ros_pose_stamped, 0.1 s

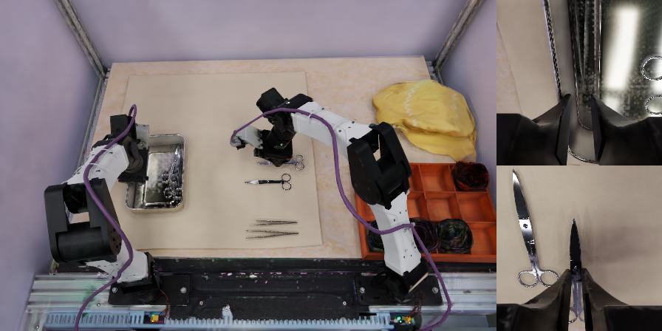R 353 -19 39, -2 33 -94, 100 1 -2, 10. L 292 377 47, 33 17 -93, 1 -98 -17, 18. Camera -162 27 960, 48 3 -88, 1 -100 -3
right_pose: {position: {x: 0.3534, y: -0.0189, z: 0.0389}, orientation: {x: -0.696, y: -0.698, z: -0.112, w: 0.125}}
right_gripper: {position: 0.0105}
left_pose: {position: {x: 0.2916, y: 0.3771, z: 0.0468}, orientation: {x: -0.982, y: 0.009, z: -0.165, w: 0.087}}
left_gripper: {position: 0.0184}

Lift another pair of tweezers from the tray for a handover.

right_pose: {position: {x: 0.3541, y: -0.0177, z: 0.0430}, orientation: {x: -0.697, y: -0.697, z: -0.116, w: 0.126}}
right_gripper: {position: 0.0000}
left_pose: {position: {x: 0.2913, y: 0.3771, z: 0.0467}, orientation: {x: -0.982, y: 0.009, z: -0.165, w: 0.087}}
left_gripper: {position: 0.0171}
